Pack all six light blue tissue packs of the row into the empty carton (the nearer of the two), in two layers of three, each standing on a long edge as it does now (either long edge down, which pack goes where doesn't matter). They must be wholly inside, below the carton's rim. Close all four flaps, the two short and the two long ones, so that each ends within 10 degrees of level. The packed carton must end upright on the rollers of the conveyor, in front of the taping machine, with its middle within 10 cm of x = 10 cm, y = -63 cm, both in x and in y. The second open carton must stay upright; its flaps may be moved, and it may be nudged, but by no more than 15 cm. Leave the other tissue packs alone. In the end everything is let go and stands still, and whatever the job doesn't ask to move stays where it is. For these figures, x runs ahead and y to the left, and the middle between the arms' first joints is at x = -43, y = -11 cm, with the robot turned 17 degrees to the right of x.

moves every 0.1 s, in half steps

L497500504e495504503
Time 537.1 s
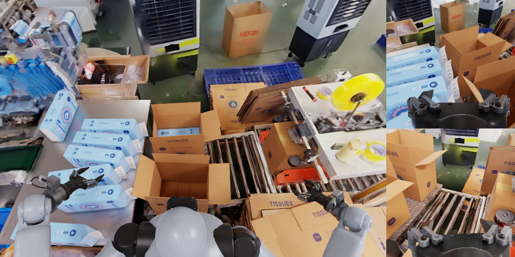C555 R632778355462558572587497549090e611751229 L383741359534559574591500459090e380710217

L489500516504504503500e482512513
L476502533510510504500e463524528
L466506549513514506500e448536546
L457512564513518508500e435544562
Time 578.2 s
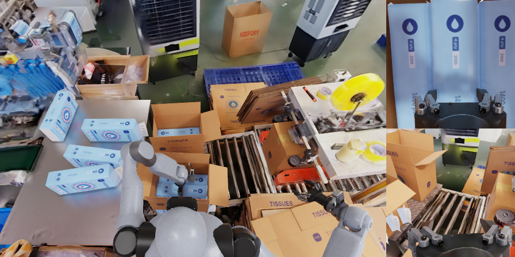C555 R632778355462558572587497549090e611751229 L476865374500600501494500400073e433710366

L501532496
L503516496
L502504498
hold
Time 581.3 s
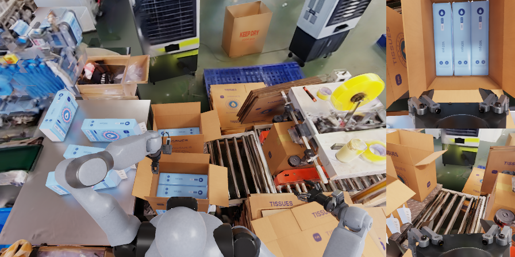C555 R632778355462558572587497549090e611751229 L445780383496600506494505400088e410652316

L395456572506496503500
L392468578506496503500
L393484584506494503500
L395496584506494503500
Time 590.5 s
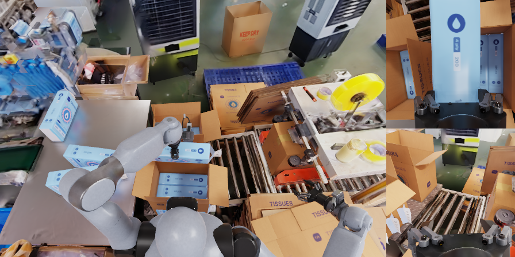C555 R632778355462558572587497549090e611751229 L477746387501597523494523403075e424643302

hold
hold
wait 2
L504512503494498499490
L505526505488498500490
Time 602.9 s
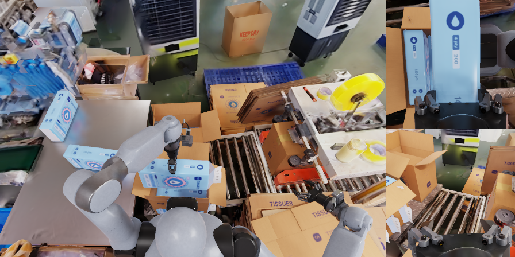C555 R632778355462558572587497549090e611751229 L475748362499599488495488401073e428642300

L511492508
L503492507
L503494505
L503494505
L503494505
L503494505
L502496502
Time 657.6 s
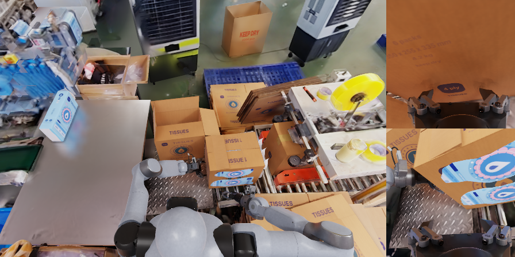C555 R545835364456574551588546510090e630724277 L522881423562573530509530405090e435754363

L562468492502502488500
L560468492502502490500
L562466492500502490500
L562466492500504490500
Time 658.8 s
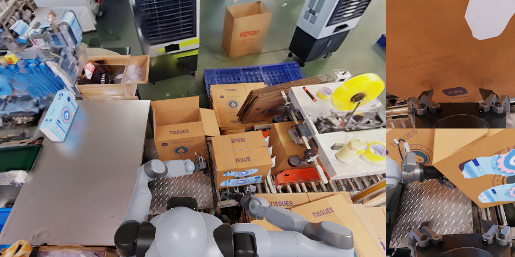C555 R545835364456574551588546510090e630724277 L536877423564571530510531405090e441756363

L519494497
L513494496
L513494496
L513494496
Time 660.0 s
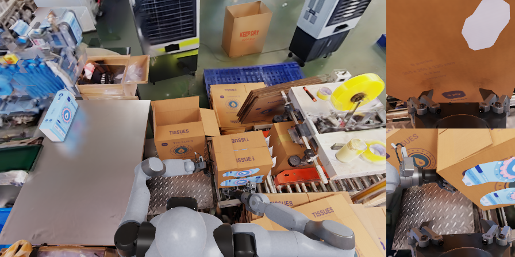C555 R545829368456574550588546509090e630722277 L536871421566570529510530405090e437750364

R503410569 L465432488
R503406569 L462434486
R504408574 L462436484
R508412578 L464436484e438450498
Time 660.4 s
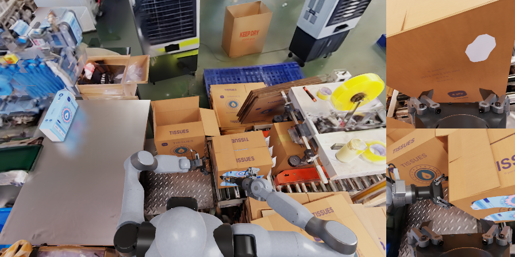C555 R546812381456575549588546509090e630725277 L529858419566570529509531405090e427738366

R513440585 L471454489e448468496
R518464588e487650520 L481468493
R523492585e480630535 L488486496
R525504585 L489496502
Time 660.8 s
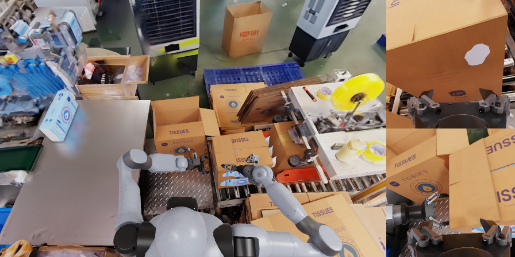C555 R548807396456574550588546510090e628747280 L527852417566569529509530405090e421734366

R522512564 L493502503
R517510547e500488540 L493502503
R510506524e502484525 L495500503
R511502510
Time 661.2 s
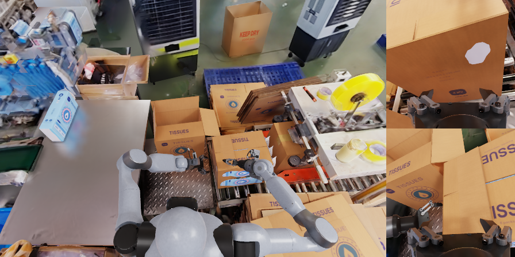C555 R551809404456574551588546510090e627748286 L526852417566570529510530405090e421734366

R504500503
R503498505
R503498505
hold
hold
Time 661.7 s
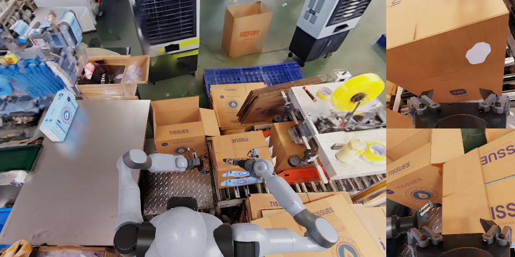C555 R551809404456574551588546510090e627748286 L526852417566570529510530405090e421734366

hold
R502504500
R504508501
R504512499
R502512498e503482505
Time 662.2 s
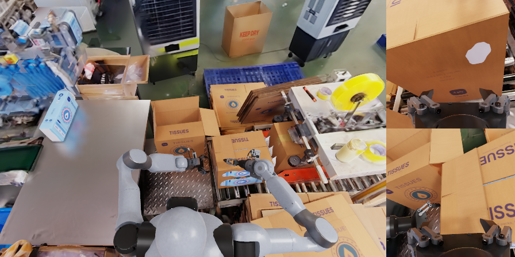C555 R552810404456574551588546510090e627748286 L526852417566570529510530405090e421734366

R502512498e505478507
R506508501
R506510501
R506506501
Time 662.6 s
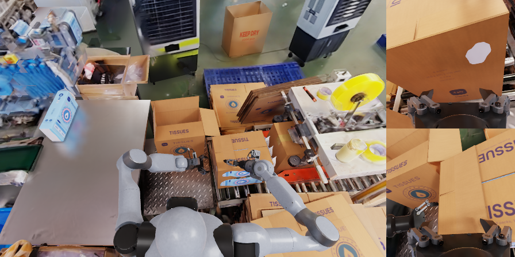C555 R552812405456574551588546510090e628746287 L526852417566570529510530405090e421734366

R504508501
R502512498e503486507
R500512498e503482507
R504508499
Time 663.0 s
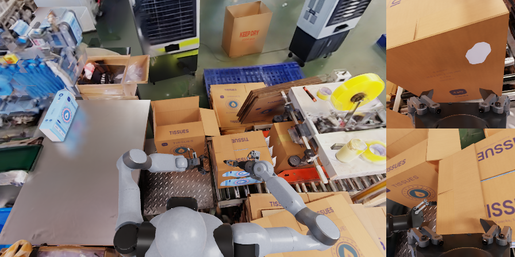C555 R552814404456574551588546510090e628744287 L526852417566570529510530405090e421734366

R502508500
R504510501
R502510500
R500512498
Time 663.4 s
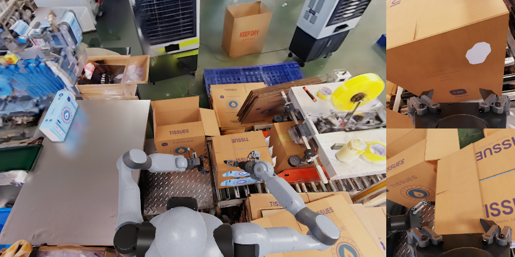C555 R553815405456574551588546510090e628744287 L526852417566570529510530405090e421734366

R498514498
R498504500e501488508
R498496500e503484507
R502490498
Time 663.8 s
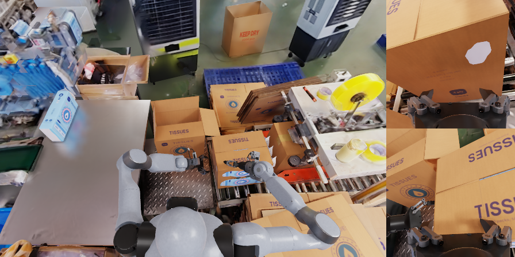C555 R553815405456574551588546510090e628742288 L526852417566570529510530405090e421734366

R500486500
R498486498
R498486498
R498486500
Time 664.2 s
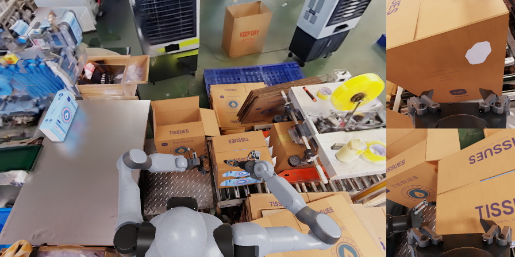C555 R553813405456574551588546509090e628741288 L526852417566570529510530405090e421734366

R498488498
R499486496
R499486494e502480498
R499486494e502480498
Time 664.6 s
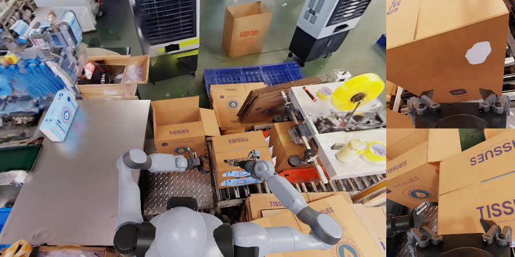C555 R553811404456574551588546510090e629740287 L526852417566570529510530405090e421734366

R497488491
R497488491
R499488494
R499488494
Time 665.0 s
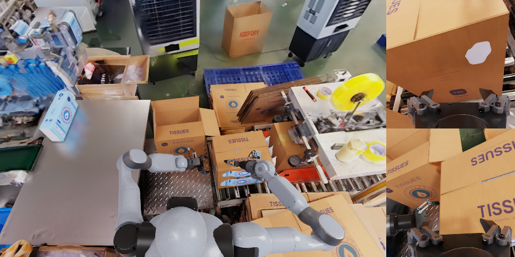C555 R553809403456574551588546509090e629738286 L526852417566570529510530405090e421734366

R497486493
R497486493
R499486494
R499486492
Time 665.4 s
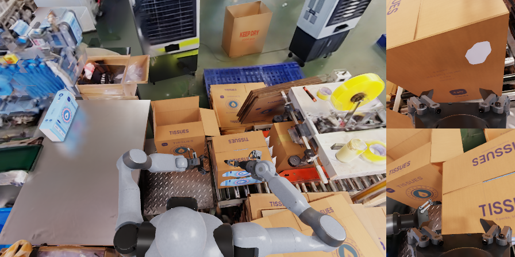C555 R553807401456574551588546509090e629736285 L526852417566570529510530405090e421734366

R499486494
R499486494
R499490496
R499492494
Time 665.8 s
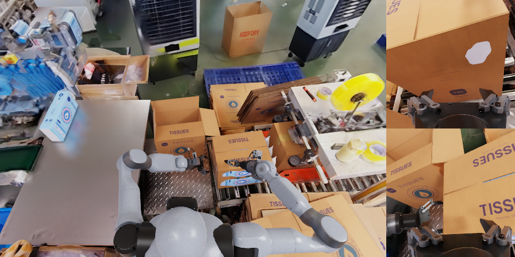C555 R553805401456574551588546510090e630735284 L526852417566570529510530405090e421734366

R498492489
R500490490
R499488492
R499488492
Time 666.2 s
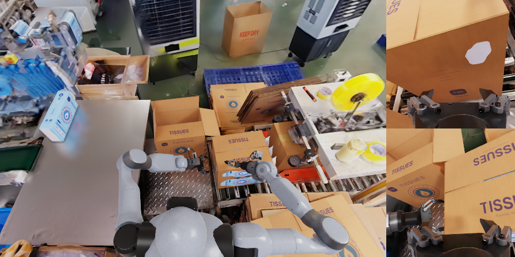C555 R553804399456574551588546510090e630733283 L526852417566570529510530405090e421734366

R500488490
R500490490
R497488491
R497488491
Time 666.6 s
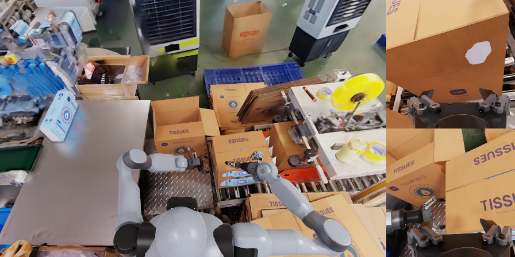C555 R553802397456574551588546510090e630732281 L526852417566570529510530405090e421734366

R500488490
R500490490
R497488491
R497488491
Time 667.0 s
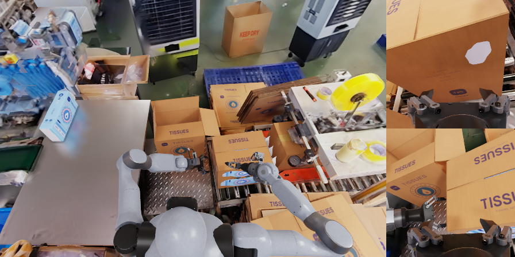C555 R553801395456574551588546509090e630730279 L526852417566570529510530405090e421734366

R498488489
R498490489
R497490493
R498494498
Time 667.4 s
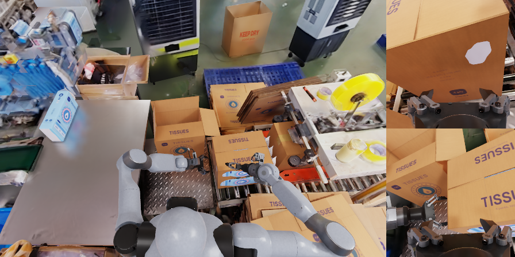C555 R553800394456574551588546510090e630728278 L526852417566570529510530405090e421734366

R498496500
hold
hold
hold
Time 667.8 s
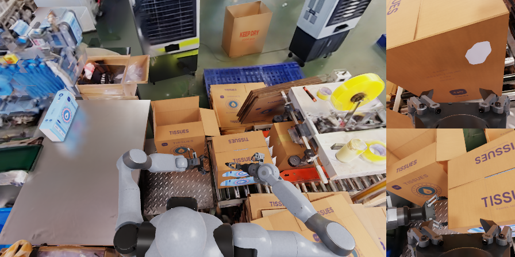C555 R553799393456574551588546510090e630728278 L526852417566570529510530405090e421734366

hold
hold
hold
hold
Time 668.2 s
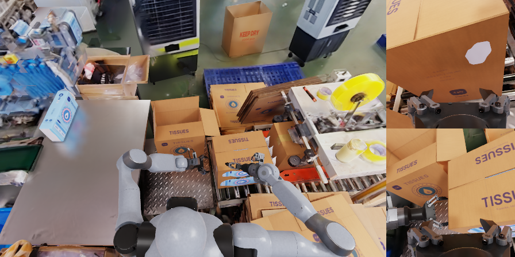C555 R553799393456574551588546510090e630728278 L526852417566570529510530405090e421734366

hold
hold
hold
hold
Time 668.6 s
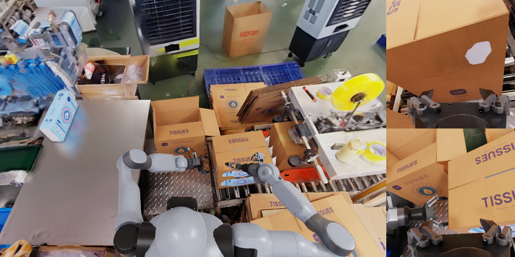C555 R553799393456574551588546510090e630728278 L526852417566570529510530405090e421734366

done
